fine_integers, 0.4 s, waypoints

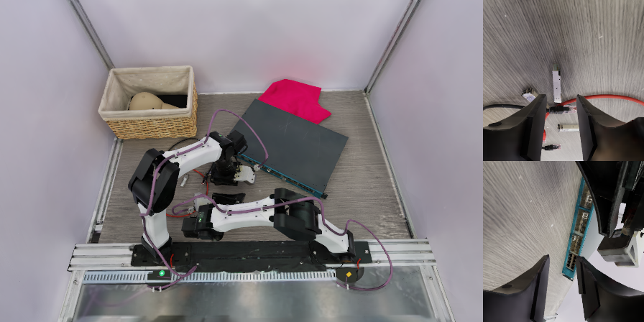R 167 33 85, 80 -20 -56, 54 -16 83, 29. L 269 108 39, -3 -6 -100, -97 22 2, 33. Camera -174 6 951, 50 2 -87, -1 -100 -3
16740,3259,8464,18102,13775,7496,2910,26890,10840,3942,19192,-24041,441,3264

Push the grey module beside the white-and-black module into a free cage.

16739,3258,8449,18117,13754,7490,2842,27196,10299,936,19052,-24162,510,3214
